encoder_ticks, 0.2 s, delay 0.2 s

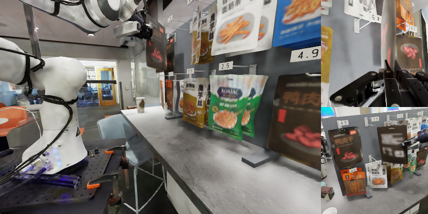R joints 64 -76 -39 -160 -43 154 6, 373 206 509, 59 69 -42, -75 66 2, 8. Camera 316 -531 291, 13 97 -19, 99 -14 -3
2781,1185,1602,225,1558,3800,2117,8

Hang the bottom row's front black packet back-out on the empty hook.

3075,1185,1416,402,1604,3755,1857,7
